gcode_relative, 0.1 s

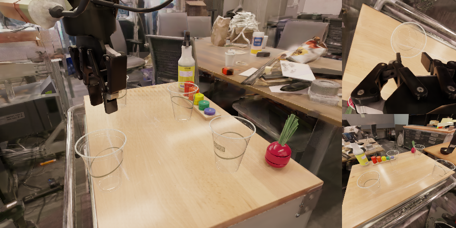R 380 -8 185, -2 -2 -100, 1 100 -2, 44. Camera 207 -332 343, 65 61 -46, 68 -73 -2

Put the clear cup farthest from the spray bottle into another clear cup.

G91 G1 X-1.0 Y-0.4 Z-4.2 A0.1 B-0.2 C0.0 S45.2
